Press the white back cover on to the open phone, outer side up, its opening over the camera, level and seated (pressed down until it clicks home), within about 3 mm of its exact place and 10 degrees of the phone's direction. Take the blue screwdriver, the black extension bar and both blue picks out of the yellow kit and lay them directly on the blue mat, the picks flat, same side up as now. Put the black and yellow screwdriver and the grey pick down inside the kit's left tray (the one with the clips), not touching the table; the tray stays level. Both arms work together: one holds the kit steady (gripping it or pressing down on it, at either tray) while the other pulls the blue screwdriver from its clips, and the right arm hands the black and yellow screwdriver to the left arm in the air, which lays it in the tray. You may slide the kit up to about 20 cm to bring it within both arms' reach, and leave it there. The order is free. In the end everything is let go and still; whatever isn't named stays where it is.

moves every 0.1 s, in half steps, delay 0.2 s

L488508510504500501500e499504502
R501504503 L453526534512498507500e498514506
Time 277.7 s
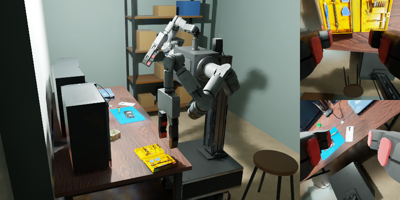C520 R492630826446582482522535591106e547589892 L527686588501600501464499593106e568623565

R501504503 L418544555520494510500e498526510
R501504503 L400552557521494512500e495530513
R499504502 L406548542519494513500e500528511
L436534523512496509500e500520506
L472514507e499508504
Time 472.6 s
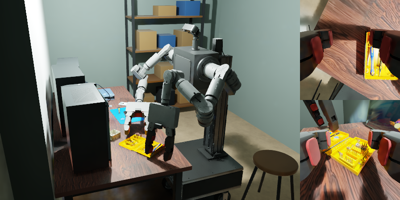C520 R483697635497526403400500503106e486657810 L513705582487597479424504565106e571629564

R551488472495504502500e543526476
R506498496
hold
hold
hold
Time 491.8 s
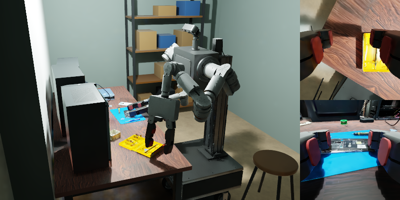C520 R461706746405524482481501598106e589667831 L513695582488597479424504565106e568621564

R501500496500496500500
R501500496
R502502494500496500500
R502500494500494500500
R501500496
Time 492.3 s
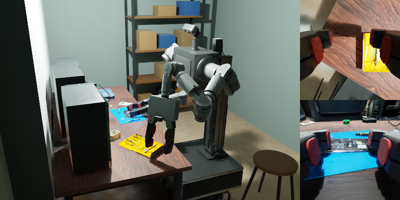C520 R461706745405524478478501598106e588667834 L513695582488597479424504565106e568621564

R500500496500496500500
R502500494
R502502494500496500500
Re486506516
Re488504510
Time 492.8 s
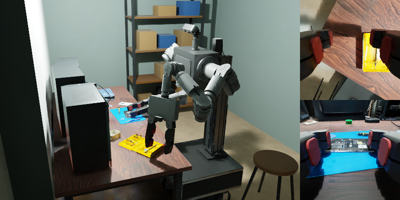C520 R462706744406524474474501597106e587667837 L513695582488597479424504565106e568621564

hold
hold
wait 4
R501500498500498500500
R501500498
R501500496
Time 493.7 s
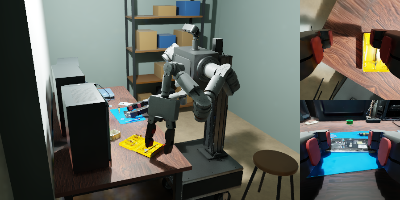C520 R462706743407524473473501596106e585668838 L513695582488597479424504565106e568621564

R503500497500498500500
Re491502514
hold
hold
hold
hold
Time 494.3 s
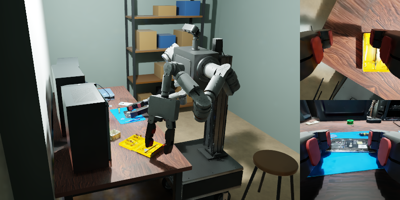C520 R462706743407524473472501596106e584668839 L513695582488597479424504565106e568621564

R501500498
R501500496500498500500
hold
R503500499
hold
Re493502508
Re493502508
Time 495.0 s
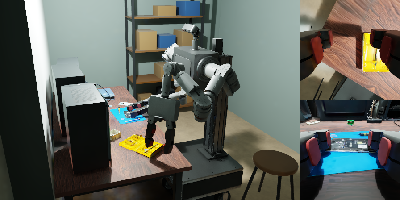C520 R462706743407524472471501596106e583668840 L513695582488597479424504565106e568621564

hold
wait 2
R501500498
R501500496
hold
R500498500
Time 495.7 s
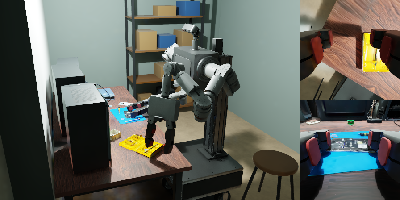C520 R462706743407524472471501596106e582668840 L513695582488597479424504565106e568621564

R500494500e495500509
R500492500e495500509
R500482500
R500472500
R500460500
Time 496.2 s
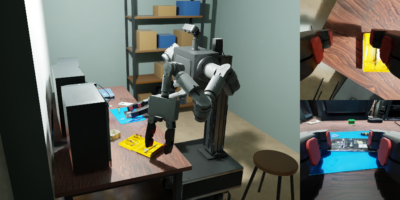C520 R463706742407524472471501596106e582668840 L513695582488597479424504565106e568621564

R500452500
R500472500
R500494500e495500509
Re493502508
hold
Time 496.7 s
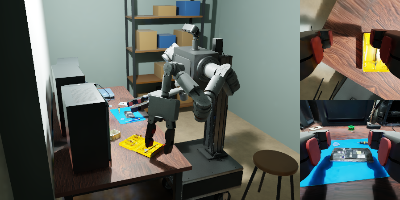C520 R463697742407524472471501596106e585667840 L513695582488597479424504565106e568621564

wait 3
L499502502
L497504501
L497504503
L497504503
L497504503
L497504503
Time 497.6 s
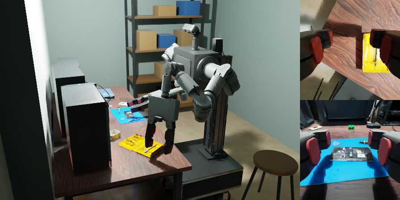C520 R463697742407524472471501596106e584667840 L513695582488597479424505565106e568621564

L497502503
L497502501
L497504501
L497504503
L497504503
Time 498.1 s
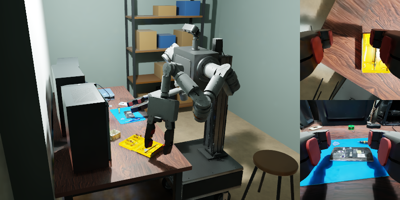C520 R463697742407524472471501596106e584667840 L512696582488597479424505565106e567622564

L497502503
L497504501
L497504501
L497504503
L497504503
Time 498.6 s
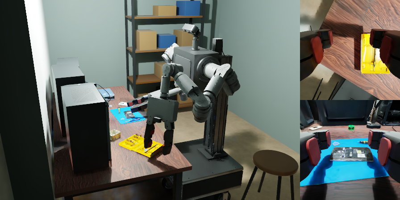C520 R463697742407524472471501596106e584667840 L512697583488597479424505565106e567622565

L497502503
L497502503
L497504503e498512506
L497504501e498514506
L499504502
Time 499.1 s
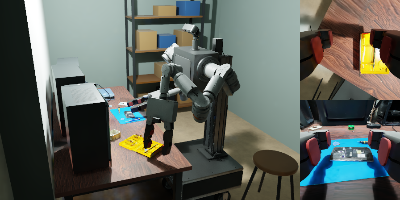C520 R463697742407524472471501596106e584667840 L511698584488597479424505565106e566623565

L499504504
L497504503
L497504503
L497504501
L497504501
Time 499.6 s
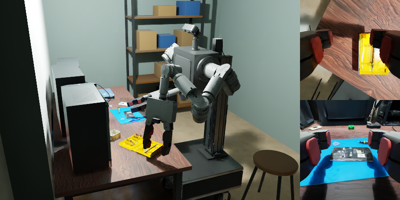C520 R463697742407524472471501596106e584667840 L510698584488597479424504564106e565624566

L497502503
L497502503
L497502501500498500500
L497504501
L497504503
